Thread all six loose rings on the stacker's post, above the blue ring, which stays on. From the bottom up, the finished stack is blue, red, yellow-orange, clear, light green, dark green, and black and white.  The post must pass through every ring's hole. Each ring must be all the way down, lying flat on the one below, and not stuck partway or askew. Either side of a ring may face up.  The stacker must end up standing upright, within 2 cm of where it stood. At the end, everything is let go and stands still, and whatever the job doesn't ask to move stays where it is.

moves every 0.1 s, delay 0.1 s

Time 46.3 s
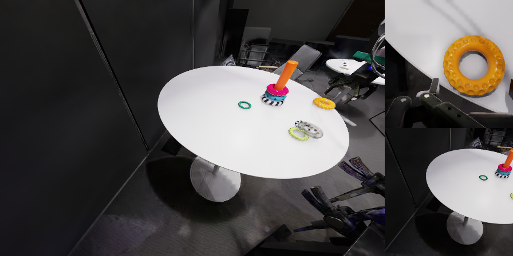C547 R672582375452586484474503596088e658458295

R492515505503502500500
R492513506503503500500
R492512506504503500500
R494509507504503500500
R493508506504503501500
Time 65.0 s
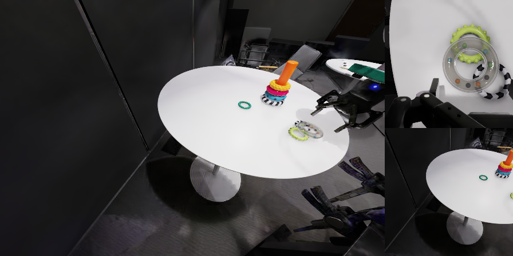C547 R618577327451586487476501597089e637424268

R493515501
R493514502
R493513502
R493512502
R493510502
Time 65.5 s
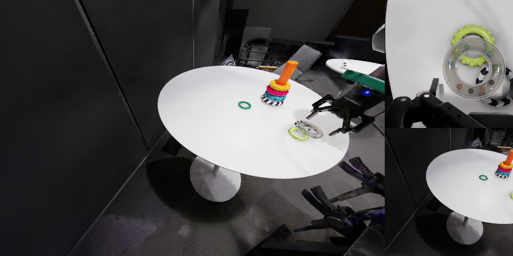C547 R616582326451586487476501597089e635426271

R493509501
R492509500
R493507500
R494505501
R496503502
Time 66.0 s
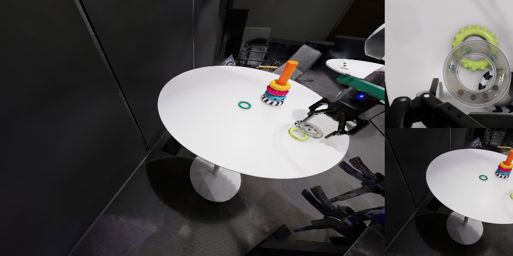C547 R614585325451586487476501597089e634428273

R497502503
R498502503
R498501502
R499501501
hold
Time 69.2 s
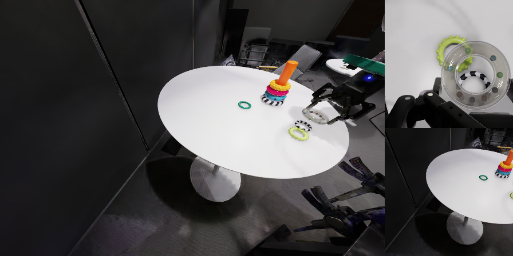C547 R613567334452587489475498597083e637421264

R491429537
R491436542497500500490
R491445548496500499490
R491451552496500498490
R492462550495499498490
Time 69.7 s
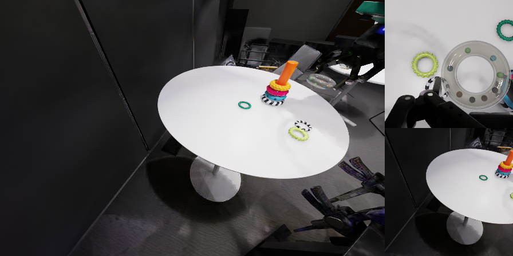C547 R609542352450586491476496597083e639418259

R493473548495499498490
R495482546494499497490
R496490546494499497490
R497494544495499497490
R499497538495499497490
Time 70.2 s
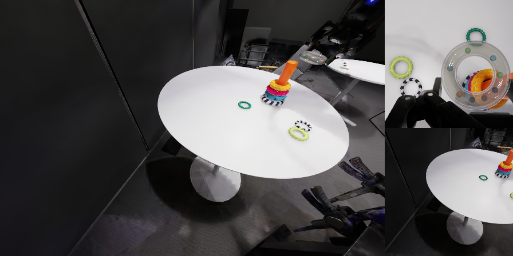C547 R605533369449586491476495597083e637423266

R500501532495500497490
R501503527495500497490
R501503522495500497490
R501502515495499497490
R501504511495499497490
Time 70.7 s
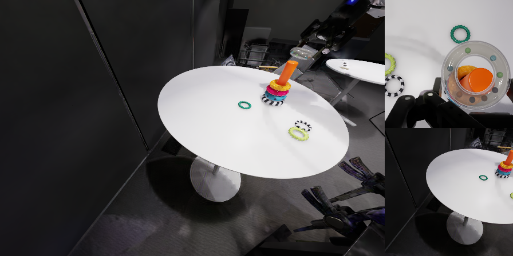C547 R604534380449586491476496597083e635429275

R502505507495500497490
R502506506495500497490
R502505503495500498490
R502505502495500498490
R501505502496500498490
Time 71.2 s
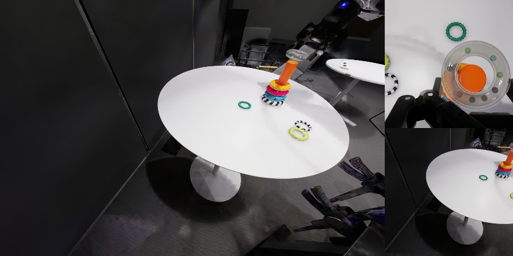C547 R604537383450586490476497597083e635433278

R501504501496500498490
R500502500496500498490
R500501500496500499490
R500499499496500499490
R500498499496500499490
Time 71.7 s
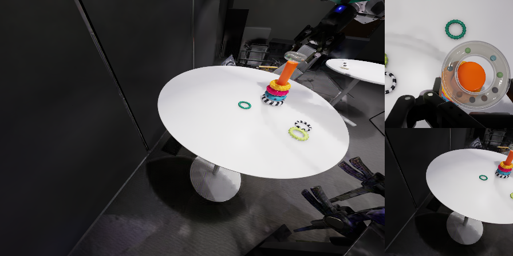C547 R604539384450586490475497597083e635434279

R500498498496500499490
R500497497496500499490
R501498498497500499490
R502499498
R502500499
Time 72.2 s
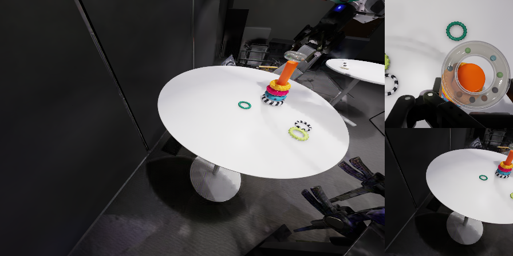C547 R604538384450586488476499597083e635435280

R502501499
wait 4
R500501500
R501502500
R500505501
R500508501
R500510502
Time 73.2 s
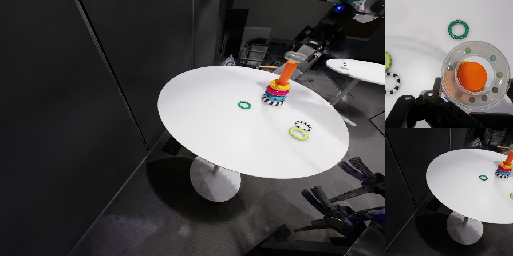C547 R604539383451586487476501597083e635435281

R500512503
R499513505
R499514506
R499516507
R499518507
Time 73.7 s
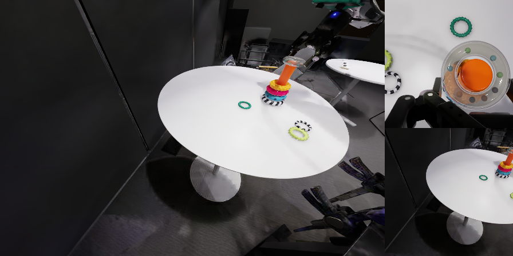C547 R605543383452586485475503597083e634437282

R498521506
R498524506503500501490
R497526506504500501490
R496527506504500502490
R496526506504500502490
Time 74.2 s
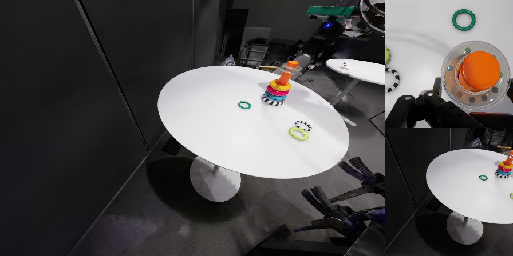C547 R605551382453587484475504597083e634440284

R496523505504500502490
R496519505504500502490
R496512505504500503490
R496510506504501503490
R496509506504501503490
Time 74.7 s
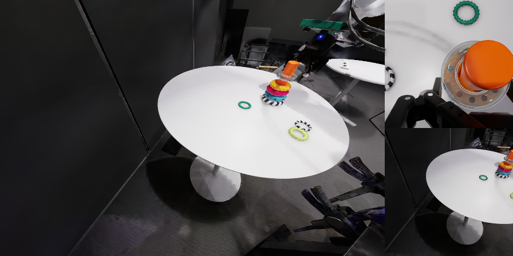C547 R605558382453587484475505597083e633443286

R496510506504501503490
R496511505504500502490
R496512505504500502490
R496509505504500502490
R496507505504501502490
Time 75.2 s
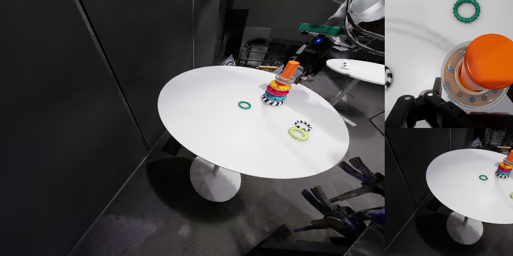C547 R605561382453587484475505597083e633444287

R496504506504501503490
R496502506504501503490
R496502505504500503490
R496502505504500502490
R497502504503500502490
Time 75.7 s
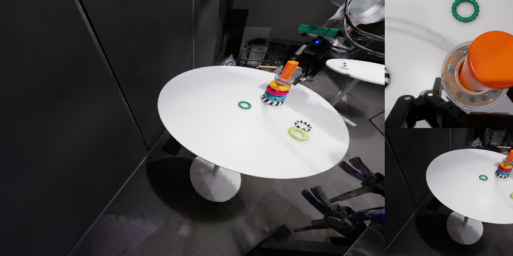C547 R605562383452587485475503597083e633445288

R499502501
R500501500
hold
R500499498
R500499498
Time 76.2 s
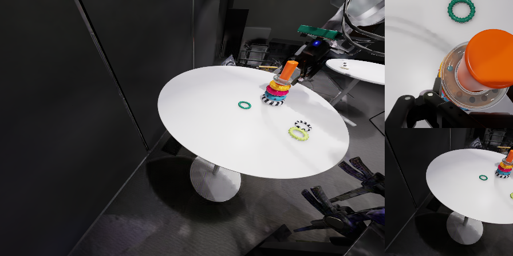C547 R605562384451586487475501597083e633445288

R500499498
R500499498
R500498498
R500498498
R500498499
R500498499
R500498499
R500498499
R500498499
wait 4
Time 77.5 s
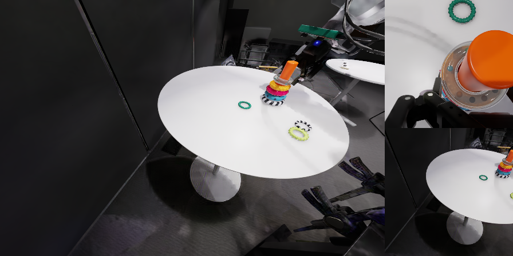C547 R605562383451586487475501597083e633445288

hold
R500500500500500499514
R500500500500500500506
R507495501500500500506
R515491502
R527485497
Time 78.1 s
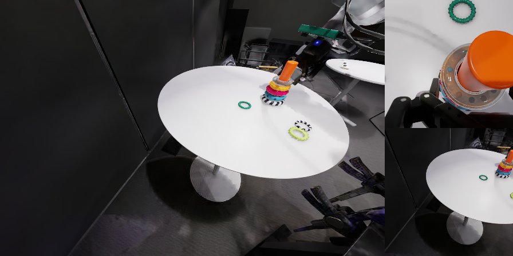C547 R605561384451586487475500597088e634444287

R538480490
R536481486
R530485471
R523490459
R519494449497498499500
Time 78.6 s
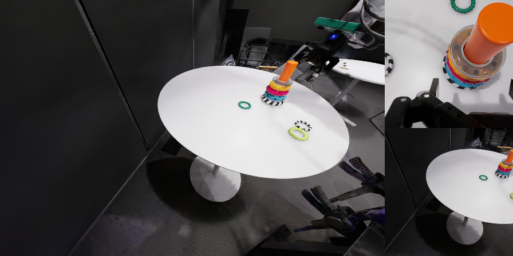C547 R616556380450586489477499597088e637438283

R514495457
R511499457
R508503456
R506506451
R504505460
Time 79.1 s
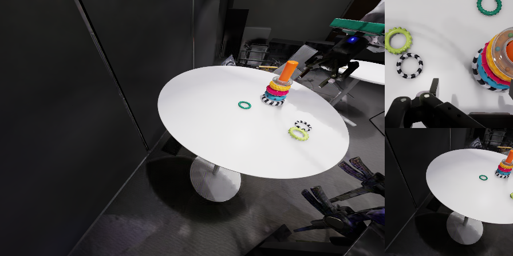C547 R619557364450586487475501597088e638430276

R501506460
R498507461
R496510458
R496507467
R494509467
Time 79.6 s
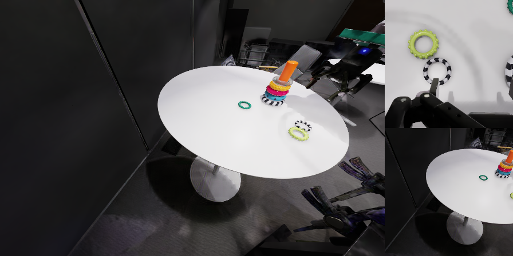C547 R617562348452586485474502597088e638425269

R492510467
R490513464
R491510472
R490512474
R489513478
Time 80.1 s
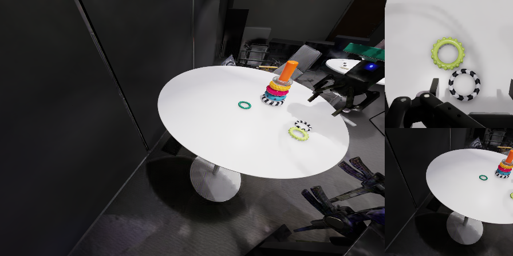C547 R614568334452586485474502597088e637422265

R489514480
R490513484
R493507492
R493506498
R494506502
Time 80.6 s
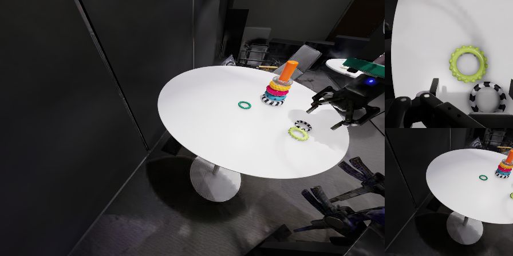C547 R610573325452587485474502597088e635421264

R493507504
R494508505
R494508505
R494509506
R495511506
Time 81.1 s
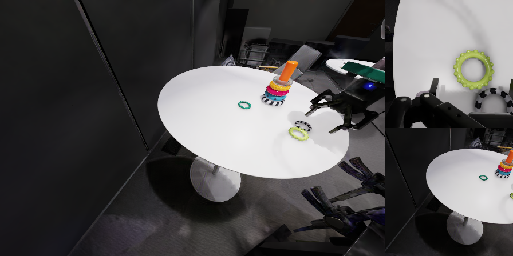C547 R608575323452586486475501597088e635422264

R495512507
R496510508
R497508510
R498506511
R498505512
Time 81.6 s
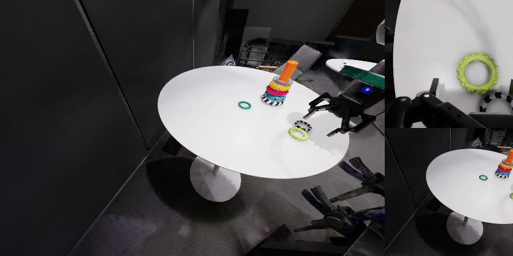C547 R607577322452586486474501597088e634422265

R498504512
R498504512
R498504511
R499504510
R499503507
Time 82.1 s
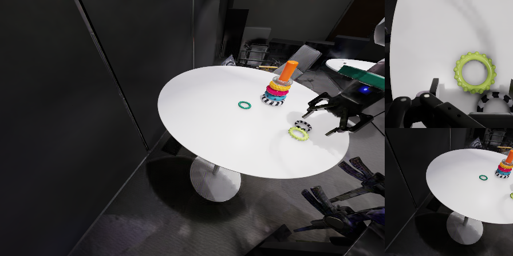C547 R607577323452587487475501597088e634423266

R500502504
hold
hold
hold
R501498499
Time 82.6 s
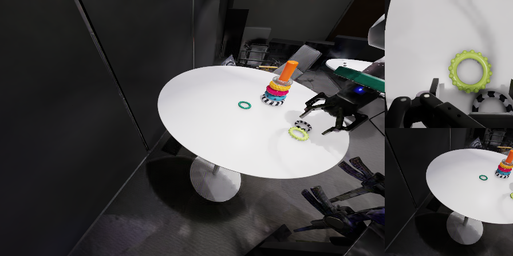C547 R607578325452587487475501597088e633424267

R501498499
R500498499
R500498499
R500498499
R500498499
R499498499
R499498498
R499498498
R499498499
R500498499
R500498499
R493504499500500501494
R487509499500500501494
R487510498
R487516498
R490520498
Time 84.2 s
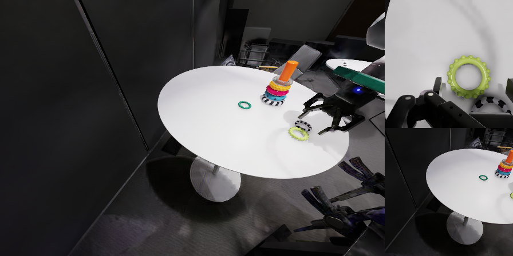C547 R604578325450586488475500597082e632424267

R493522500
R495523502
R496522504
R497519505
R497518505
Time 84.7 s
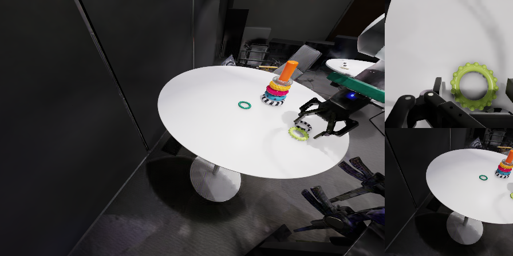C547 R601582323449585486475501597082e631426270

R497518504
R497519504
R498517504
R499515504
R499513505
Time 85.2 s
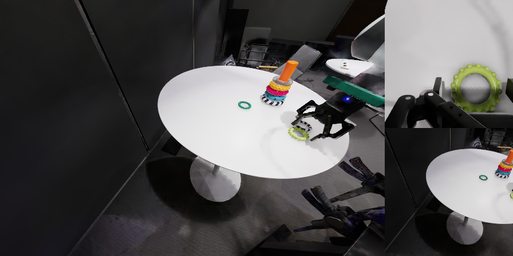C547 R601585322450585486475501597082e630428271

R499511505
R499511505
R500511505
R500510504
R500507503
